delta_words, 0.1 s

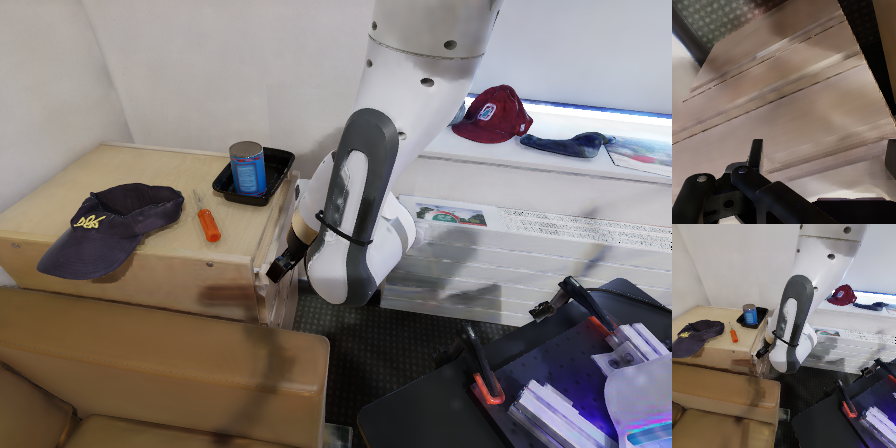R -68 538 475, -31 92 26, -57 4 -82, 89. Camera 478, 4 66 75, 100 -6 0

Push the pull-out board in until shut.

R left 19 down 10 away 5 tipaway 1 cw 1 open 1
